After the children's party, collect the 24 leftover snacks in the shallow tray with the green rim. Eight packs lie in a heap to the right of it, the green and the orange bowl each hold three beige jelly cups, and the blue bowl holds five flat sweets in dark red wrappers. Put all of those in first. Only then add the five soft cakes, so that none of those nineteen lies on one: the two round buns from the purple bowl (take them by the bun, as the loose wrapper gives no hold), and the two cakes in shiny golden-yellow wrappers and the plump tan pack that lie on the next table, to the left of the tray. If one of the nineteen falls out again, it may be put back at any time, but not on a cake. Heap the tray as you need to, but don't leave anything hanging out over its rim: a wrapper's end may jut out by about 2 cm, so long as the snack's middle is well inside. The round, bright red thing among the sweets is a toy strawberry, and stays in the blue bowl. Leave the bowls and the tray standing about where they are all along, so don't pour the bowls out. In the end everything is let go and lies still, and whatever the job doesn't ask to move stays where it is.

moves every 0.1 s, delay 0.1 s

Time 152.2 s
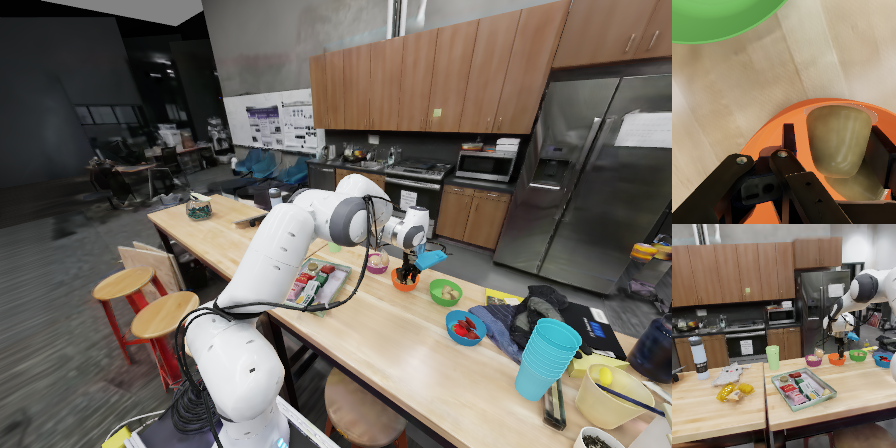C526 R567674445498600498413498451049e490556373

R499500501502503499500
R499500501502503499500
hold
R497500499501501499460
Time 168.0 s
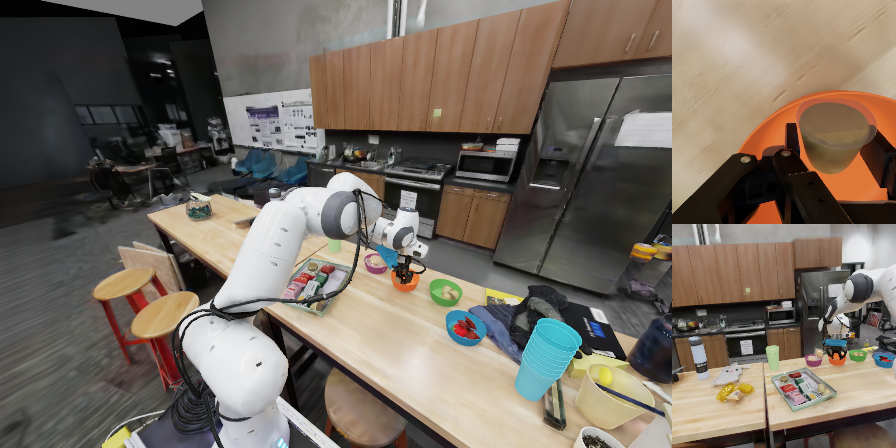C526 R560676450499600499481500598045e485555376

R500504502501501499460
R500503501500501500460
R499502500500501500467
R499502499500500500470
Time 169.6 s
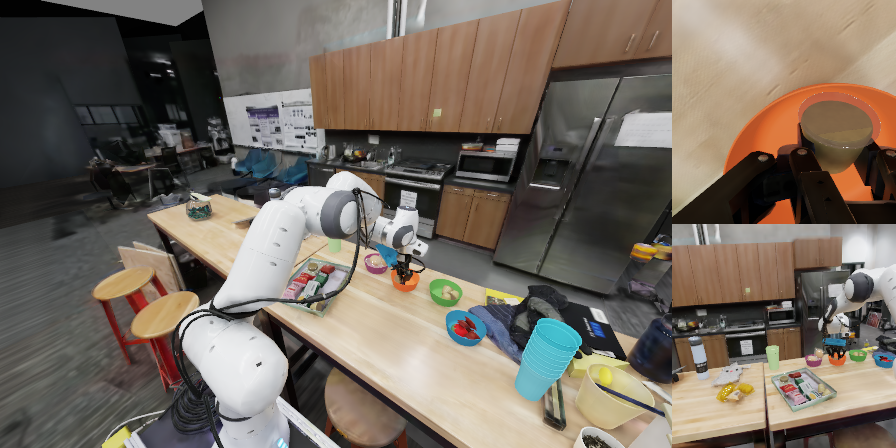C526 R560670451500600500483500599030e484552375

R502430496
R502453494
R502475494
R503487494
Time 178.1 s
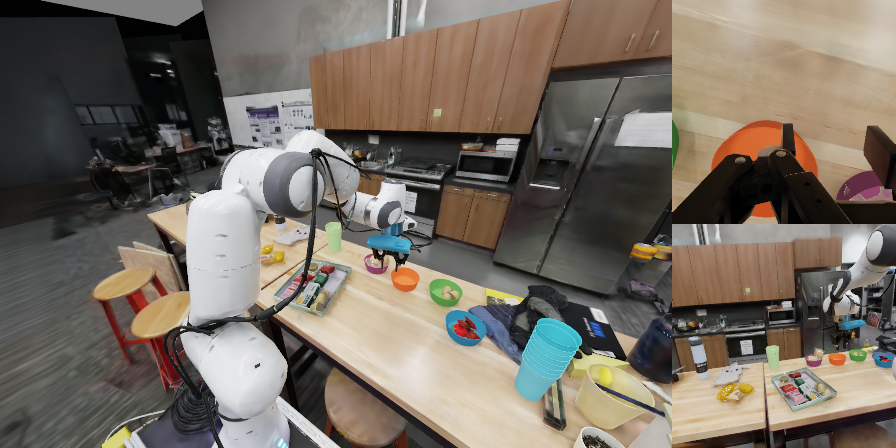C526 R546643434502600502409501542050e469530354

R546493503498500503500
R547492503498500502500
R548492503
R546493504
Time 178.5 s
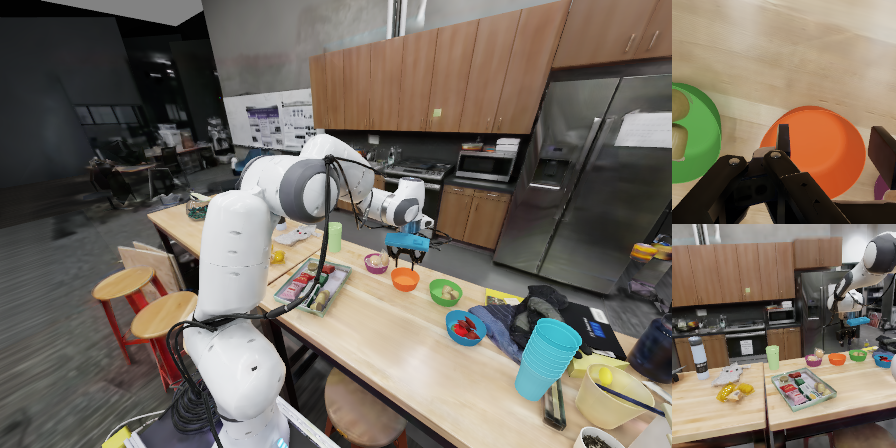C526 R558642432502600501409501542055e474534356

R547493504499500503500
R548493504499500503500
R547493504
R548494504
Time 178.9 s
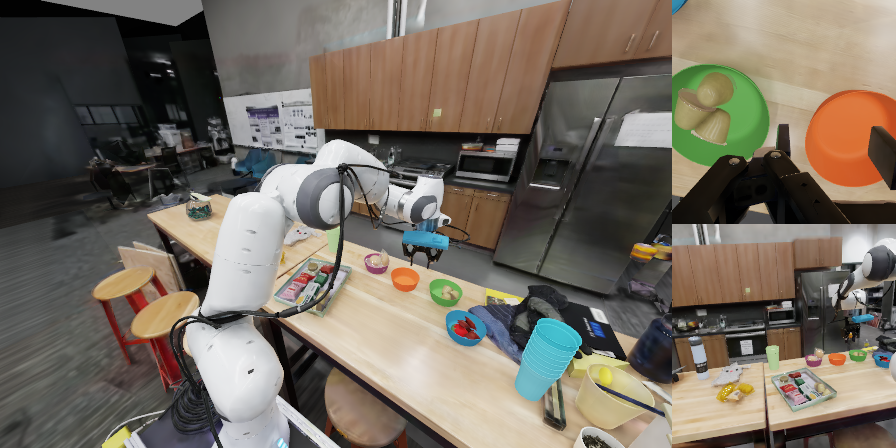C526 R572640431502600502409501542055e481539359

R546495504
R543496505
R533497506
R527501507
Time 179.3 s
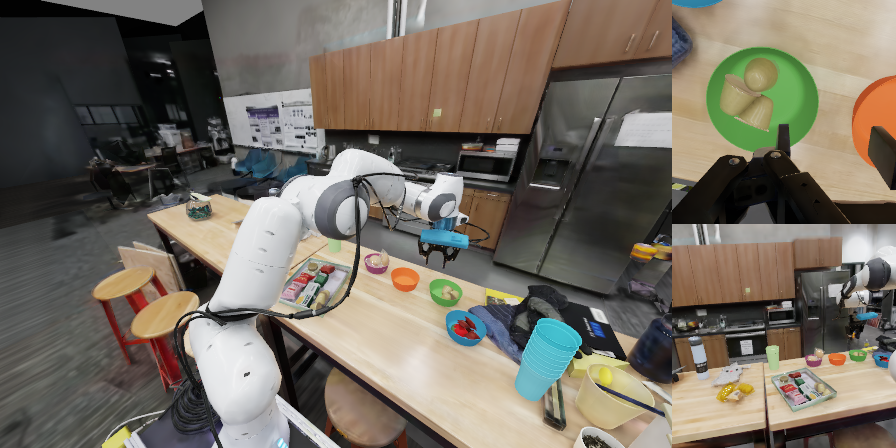C526 R586639430501600502409501542055e488546362

R521504507
R518506507
R515506506
R512504505
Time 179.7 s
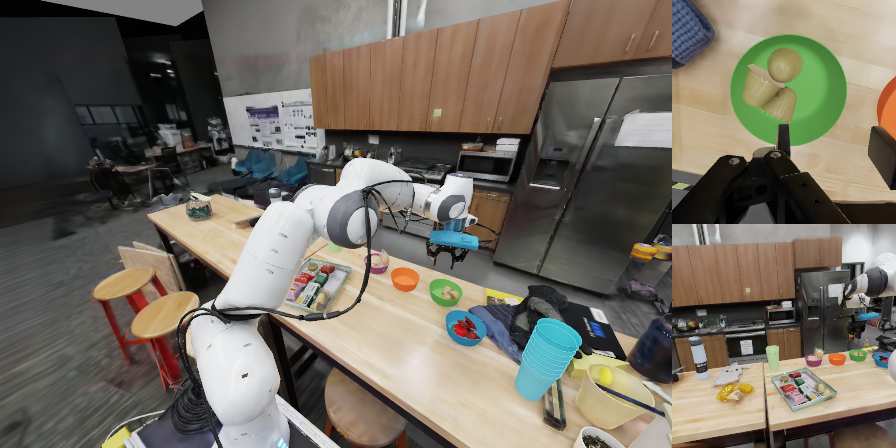C526 R593641430501600501409500542055e494552364

R510502505
R509501505
R508501505
R507501504
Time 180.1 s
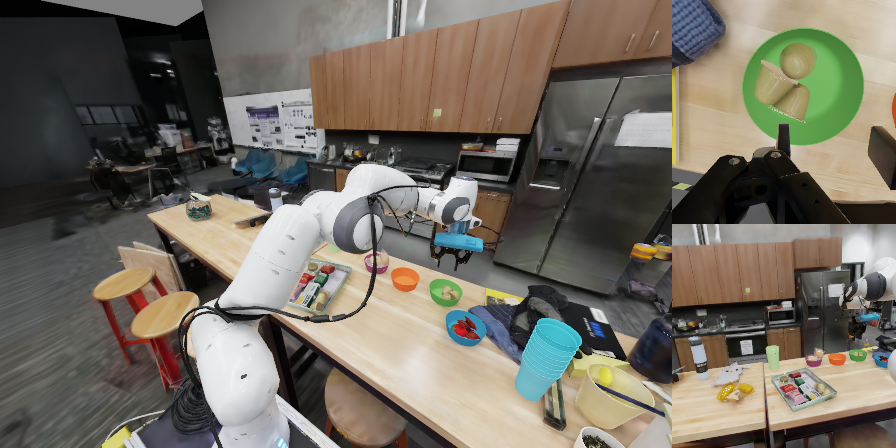C526 R596643430501600501409500542055e496555365

R505501504
R502499504
R500498505
R498497505
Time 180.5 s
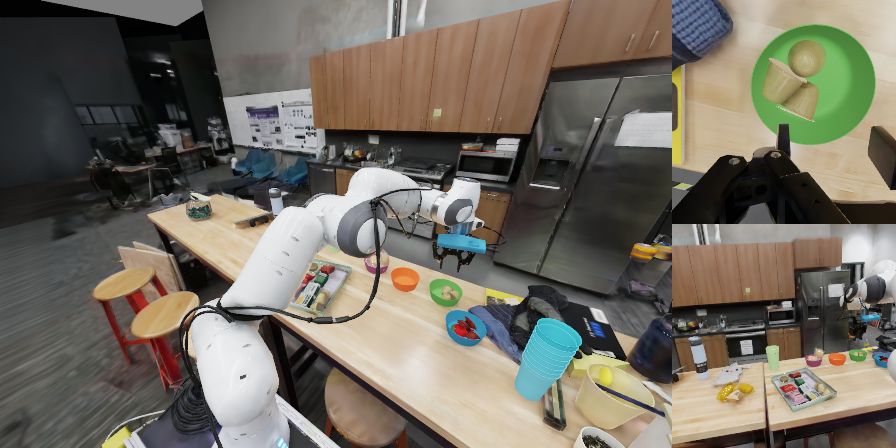C526 R598644430501600501409500542055e498557365

R498496504
R497496504
R498497504
R499499503
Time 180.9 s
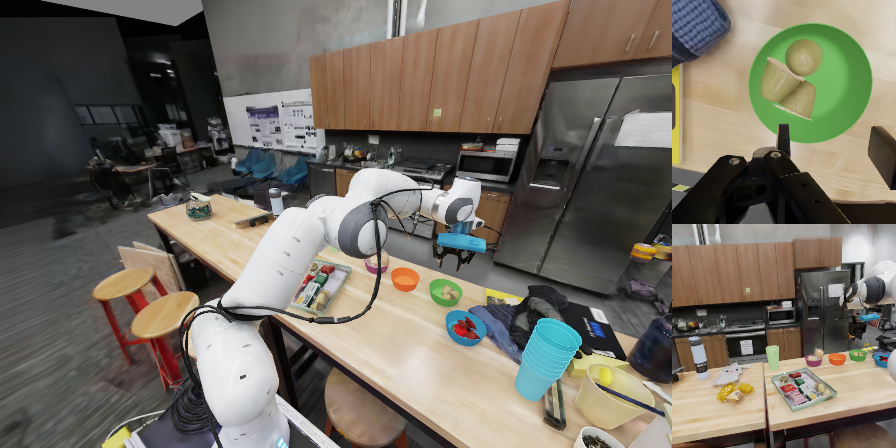C526 R598643430500600501409499542055e498558365

hold
hold
hold
hold
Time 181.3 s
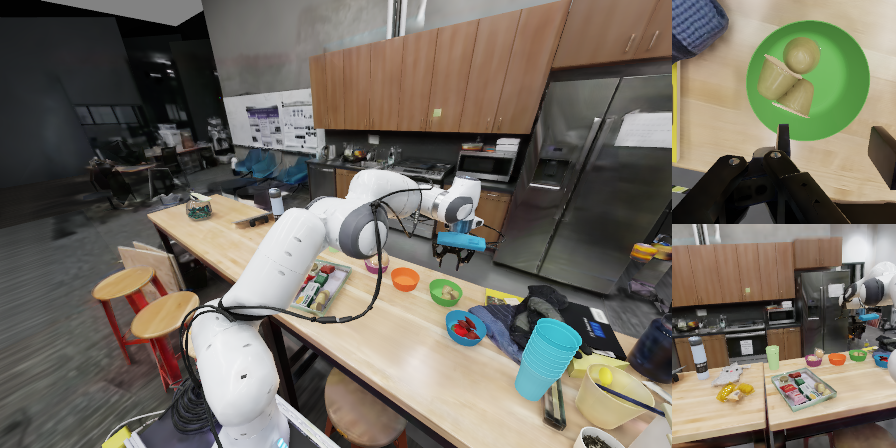C526 R598643431499600501409499542055e498559366

hold
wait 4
R498508493500508500500
R496516487500515500500
R495525481500521500493
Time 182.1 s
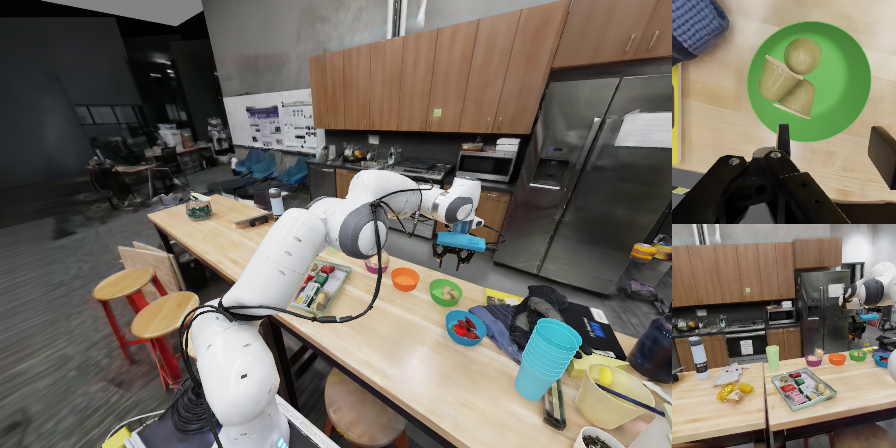C526 R598644430499600500410499544055e498559366

R493531480500524499493
R492533482500525499491
R491533485500525498500
R491536491500522498500
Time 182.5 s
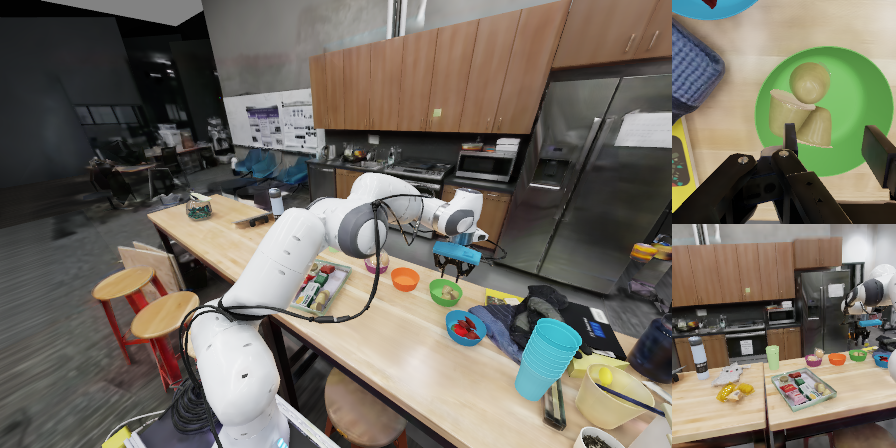C526 R598653425498600500422499563046e498559366

R492541495500519498500
R494539498501513498500
R497536499501508498500
R498531499501505498500
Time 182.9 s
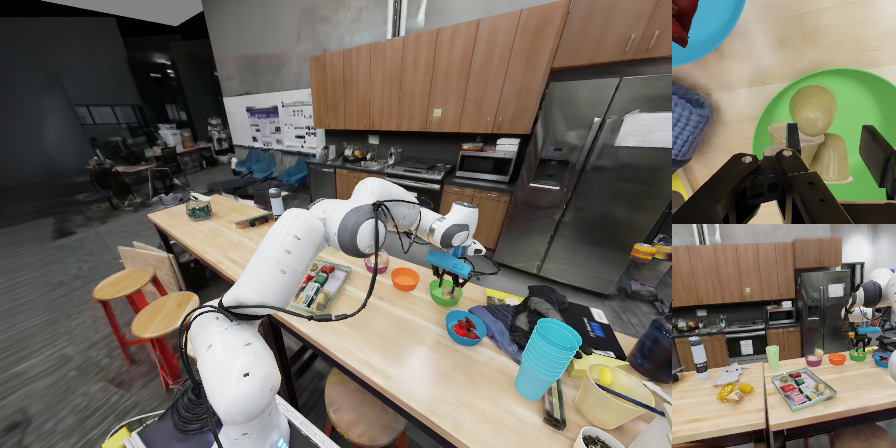C526 R596666424498600500433499575044e498561368

R499527500501503498500
R498523501501503498500
R498522502
R498515502
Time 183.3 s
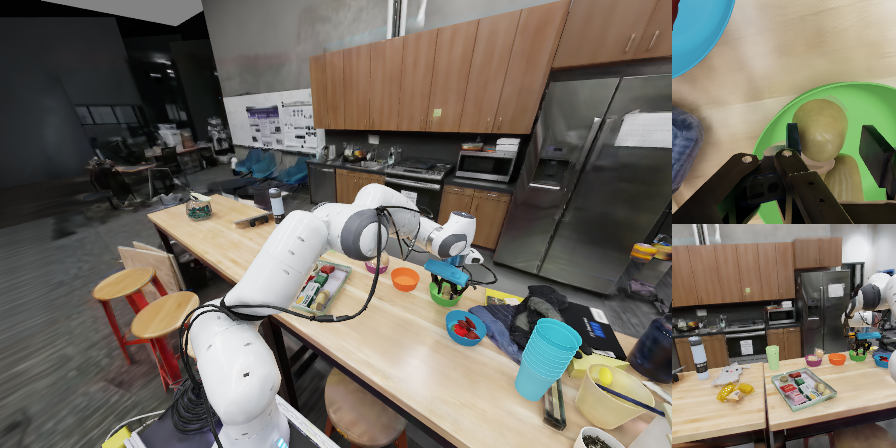C526 R596672423499600500434499575044e499563369

R498510502
R498505502
R498503502
R498503502
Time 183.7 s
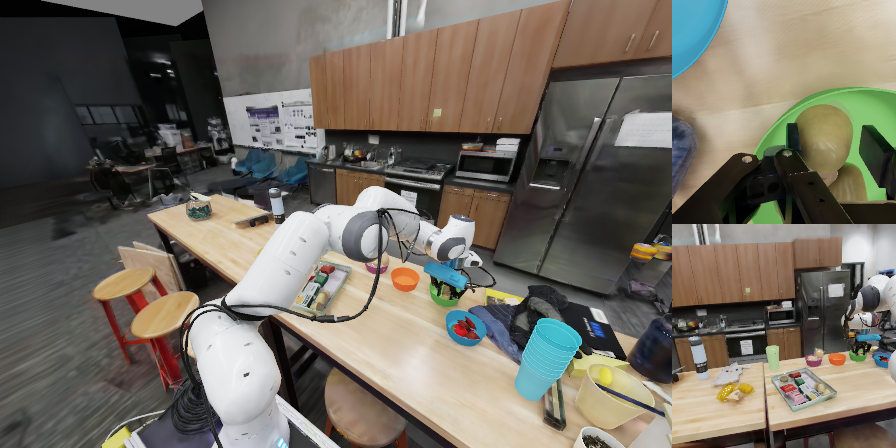C526 R596674423499600500435500576044e500564369

R497503502
R497502501500501500460
R497500500500500501460
R498499499500500500460
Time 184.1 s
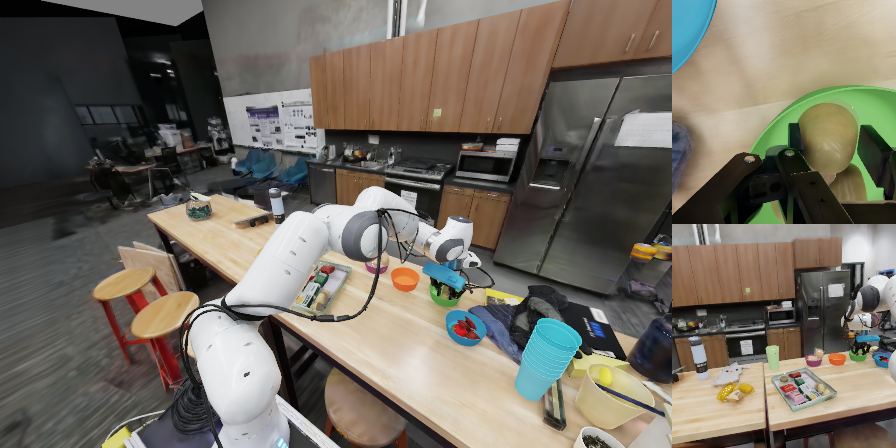C526 R596675424500600500436500577037e499564369

R499499499500500500467
R499499499500500500467
R499499499500500501467
R499499499
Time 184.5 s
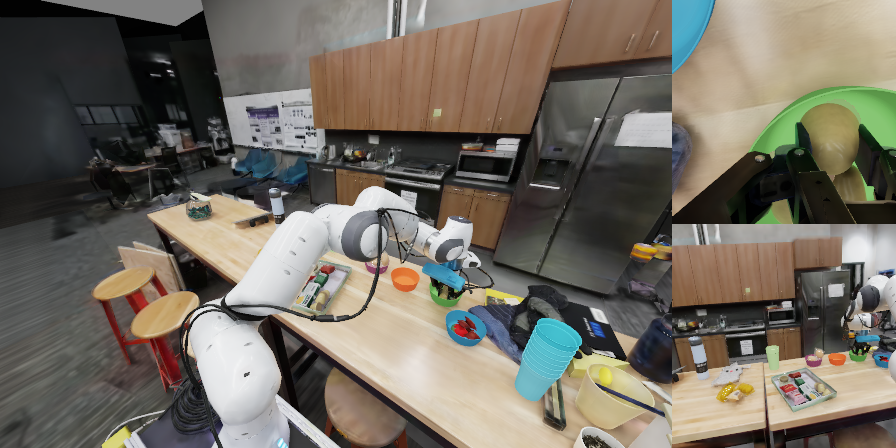C526 R596675424500600500436500577033e499564369

R499499499
R499499499
R499499498
R497495499
R495492500
R493489502
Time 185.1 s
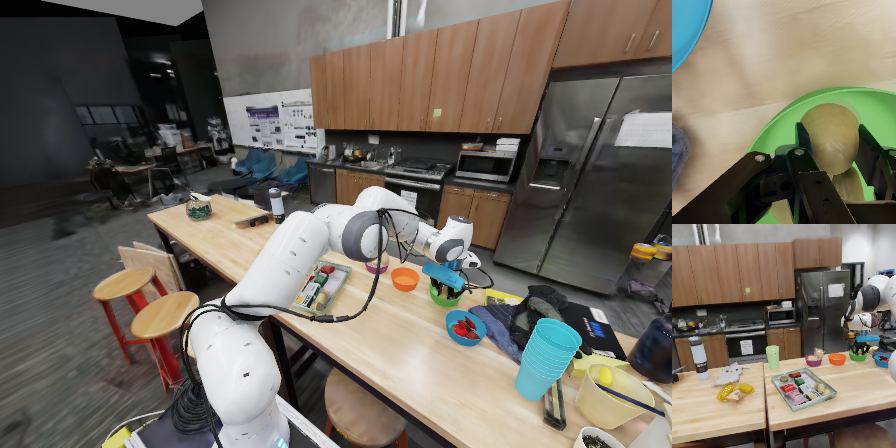C526 R595675424500600501436499577033e499563369

R492486502
R492484501
R493482500
R494481499
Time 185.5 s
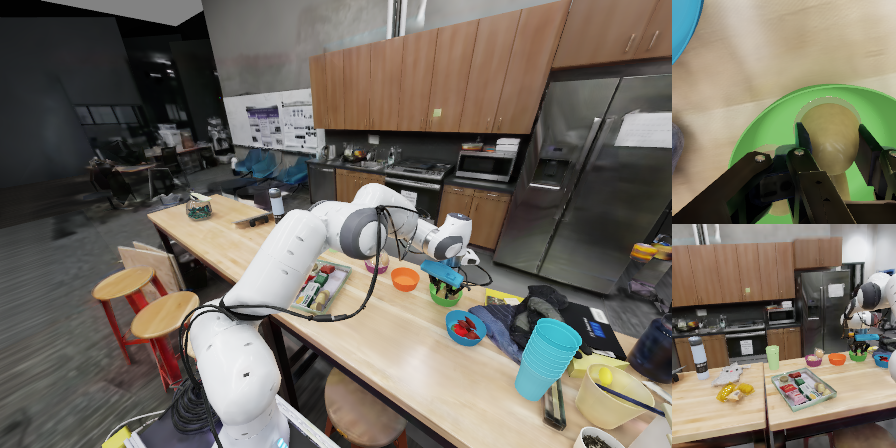C526 R594672426500600502436498577033e498561368

R496480499
R497479498
R497479498
R498464498
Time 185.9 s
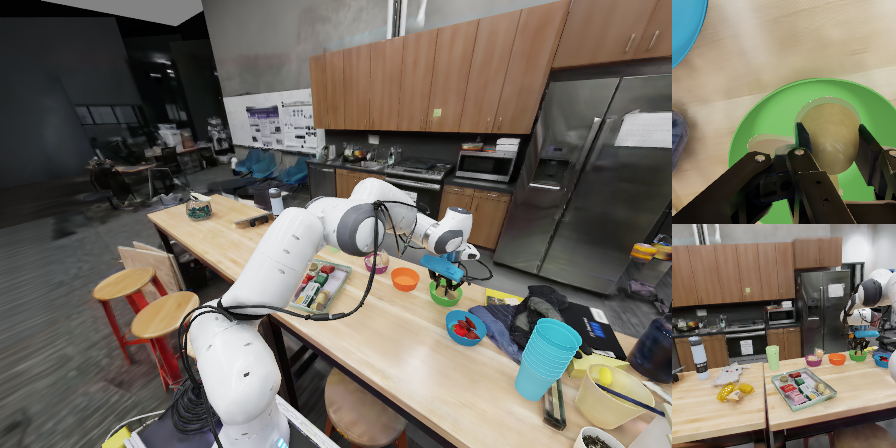C526 R593666426499600502436498577033e497558367

R498449498
R499456498
R500469498
R501486498
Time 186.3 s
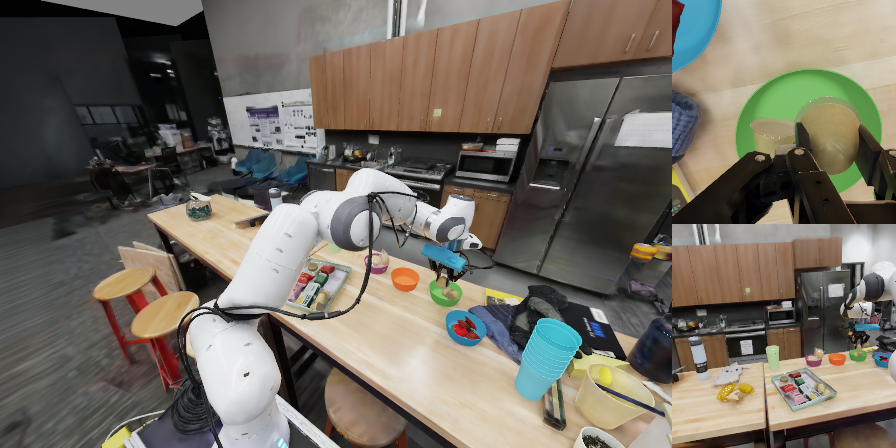C526 R592655426499600502436497577033e495554365

R502498498497500499490
R502502498497500499490
R503502498497500499490
R503502499
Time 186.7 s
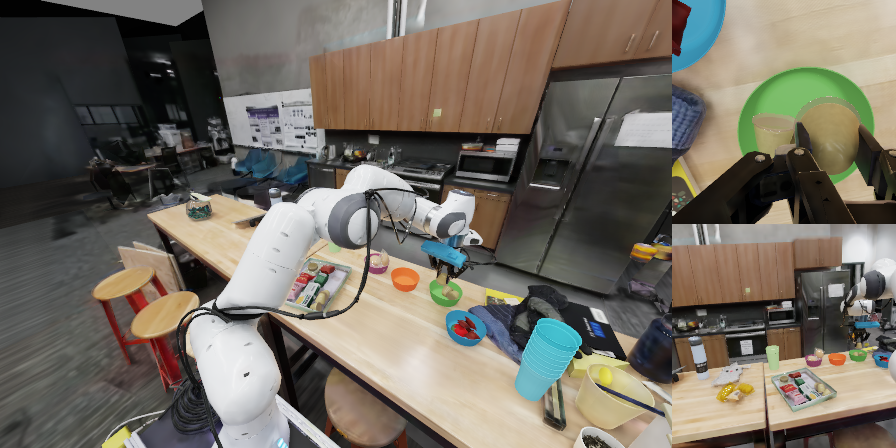C526 R592653426499600502436498577033e494553365

R503502500
R503501501
R503501501
R504500501
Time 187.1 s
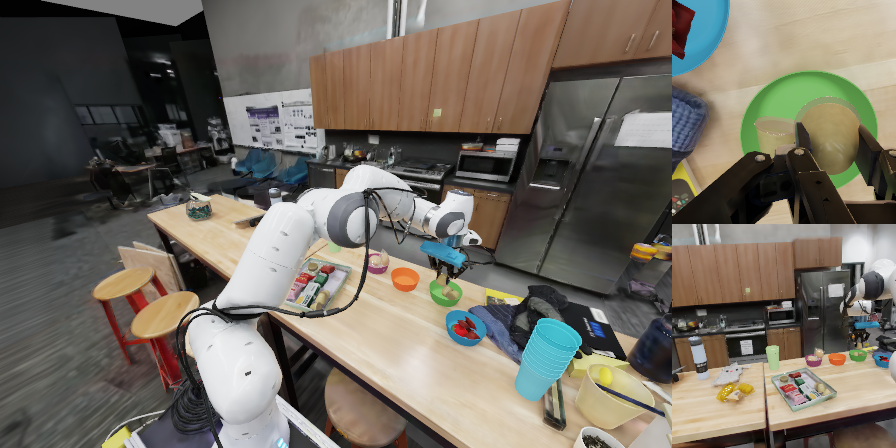C526 R592653425500600500436500577033e493553366

R504499502
R503499502
R501499502
R500500501
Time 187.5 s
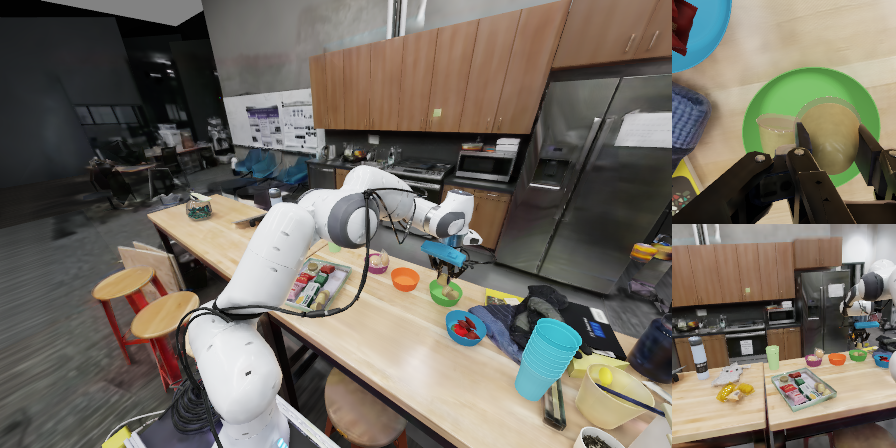C526 R593653425500600500436500577033e494553366

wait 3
R485500502500498500490
R470500505500496500490
R458500507500495500490
R449498507501494500490
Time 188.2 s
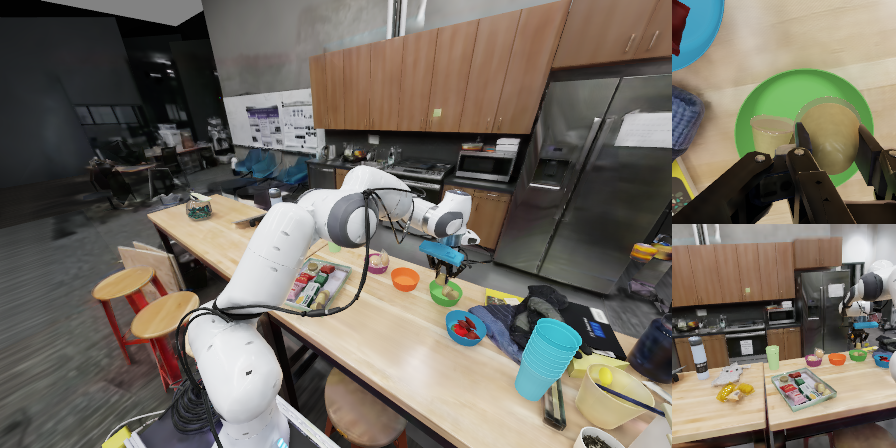C526 R590654427499600499435500576033e493553367

R444495505502495499490
R444494502502495499490
R442494501502495499490
R441495500502495499490
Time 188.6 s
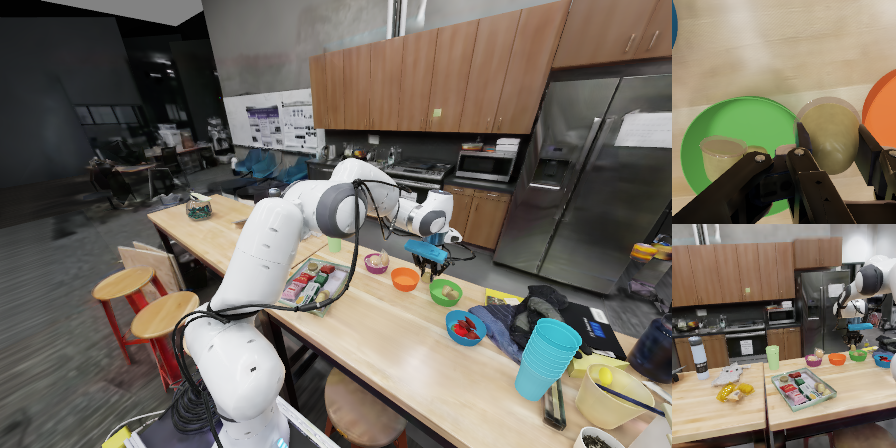C526 R577654431499600498431501572033e486547366

R443496500502495499490
R443496500502494499490
R443496500503494498490
R444496500503495498490
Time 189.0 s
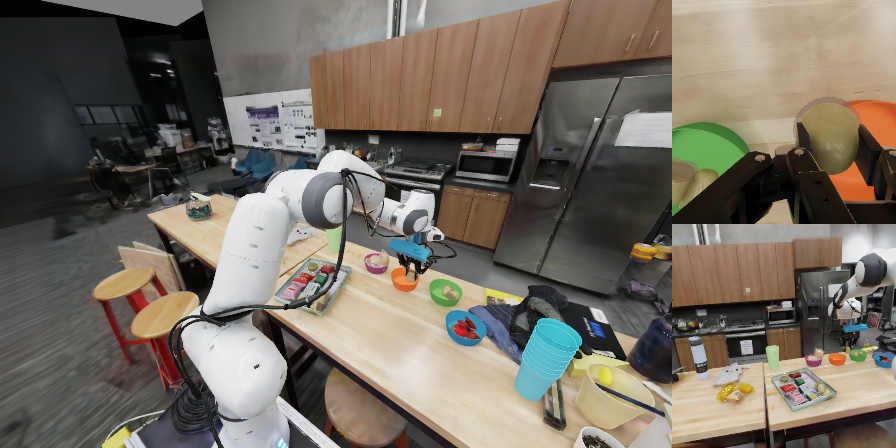C526 R563654434498600498427500568033e480541364

R443496500503495498490
R443495500502495499490
R445495500502494499490
R445495500503494498490
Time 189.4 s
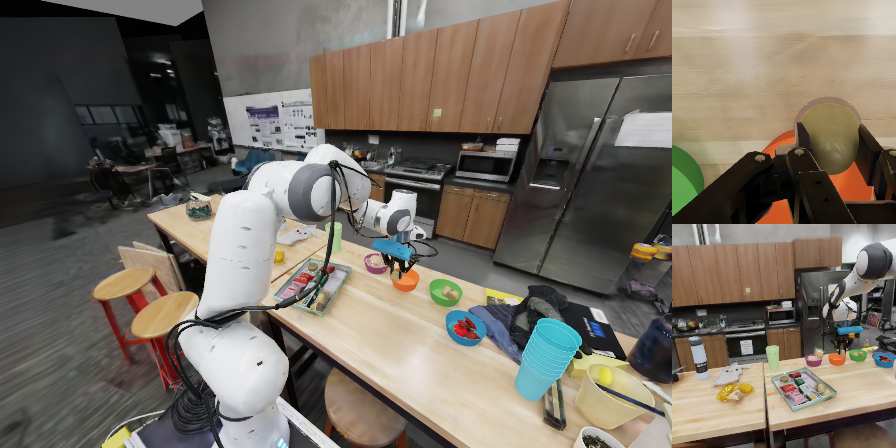C526 R547654437498600498423500564033e473536362

R445496500503494498490
R446496499503495498490
R446496500502495498490
R446496500502495498490
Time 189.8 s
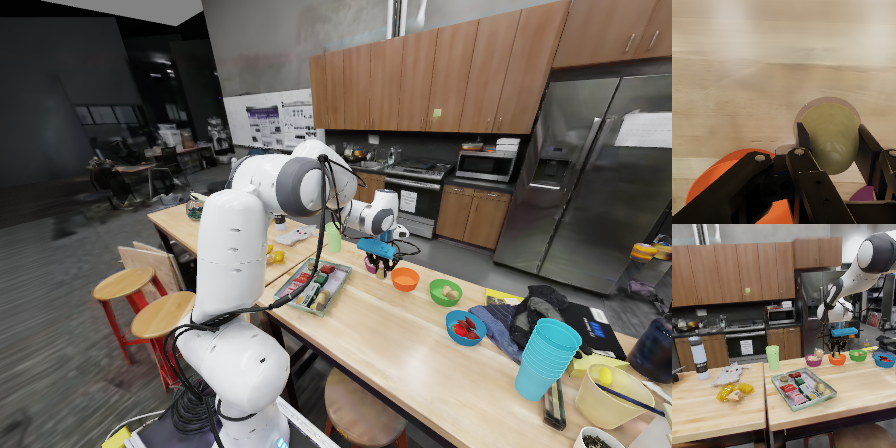C526 R534654439498600498420500560033e468533359

R448496500503495498490
R447496500503495499490
R447496499503494499490
R449496499503494498490
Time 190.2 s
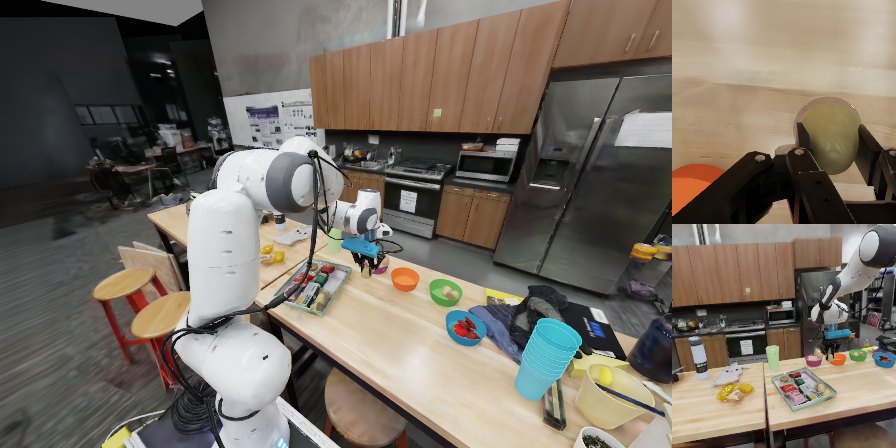C526 R520654442498600498417500556033e463530357

R448496499503494498490
R448497500503495498490
R449497499503495498490
R450499499503495498490
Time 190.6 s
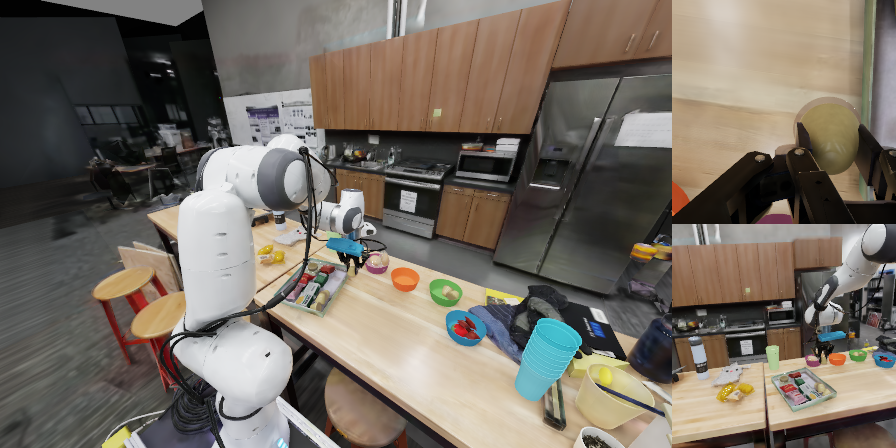C526 R506654445498600498414500551033e459528355

R450501499503494498490
R452503499503495499490
R458515498503495499490
R465526498503495499490
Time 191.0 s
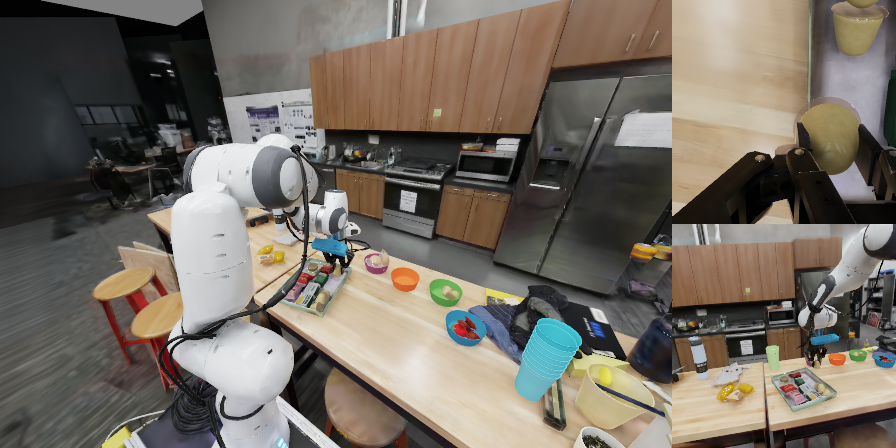C526 R492655447499600498411500546033e456527355

R472531497503496499490
R482534496502497499490
R490534497
R495530497
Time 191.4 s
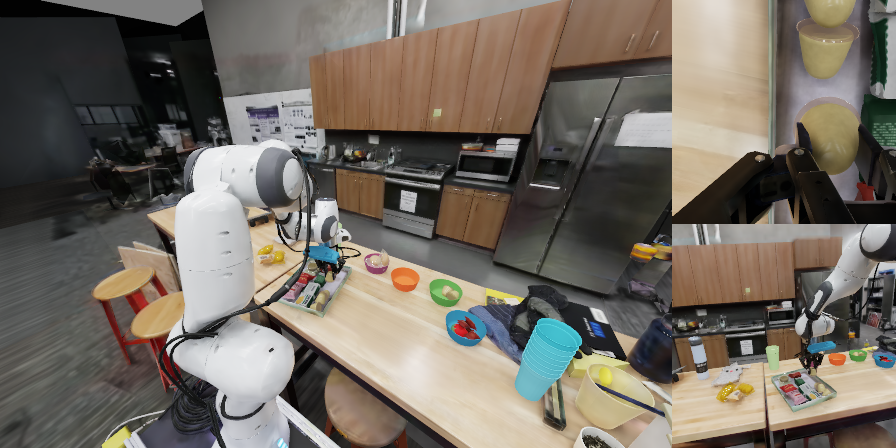C526 R484664447499600498410500543033e455529358

R497528498
R497522498
R497518498
R497511497503500499516
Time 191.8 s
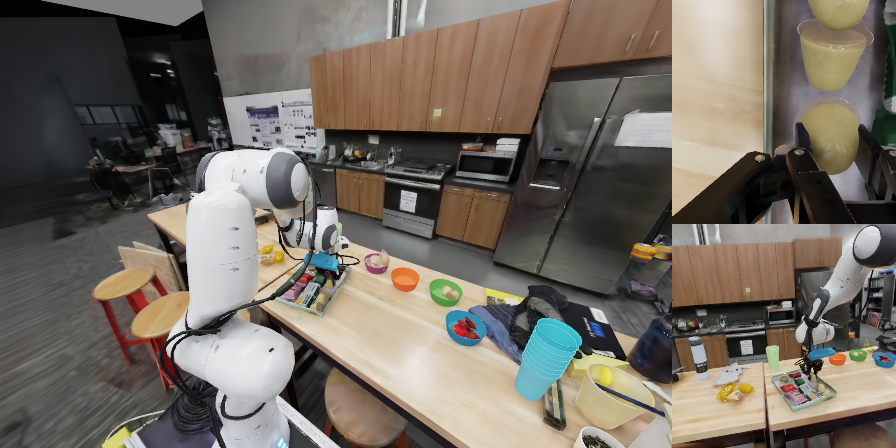C526 R484672447499600498410500543033e457531362

R497506498503500499516
R497502497502500499516
R497501497502500499510
R497500497
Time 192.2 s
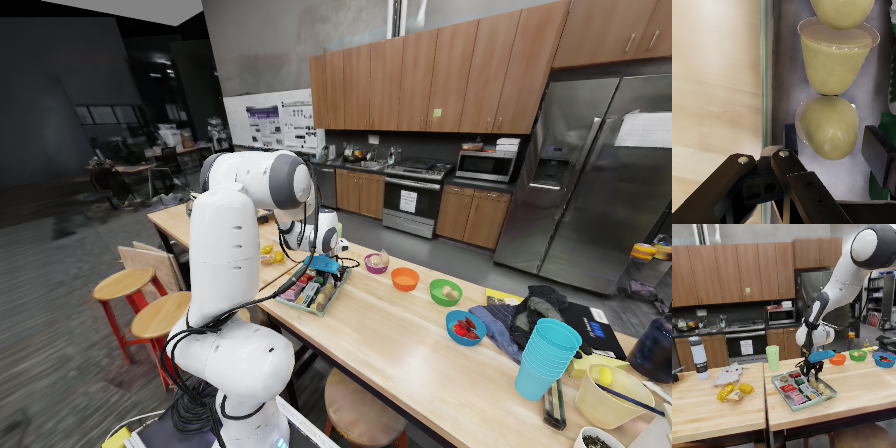C526 R484673447499600498410500543049e457532363

R497500497
R497500496
R497500496
R497498497
